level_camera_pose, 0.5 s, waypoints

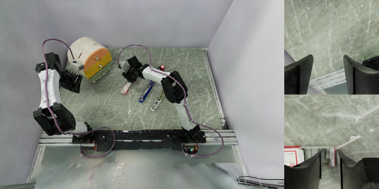R -85 907 600, -56 76 33, 42 -8 90, 25. L -387 757 428, 15 94 29, 91 -2 -41, 52. Camera 936, 1 89 46, 100 -1 0
R479727400444576533542492590025 L403689357515594529591498459052

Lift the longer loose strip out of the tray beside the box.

R479728400444576533542492590025 L403689357515594529591498458052
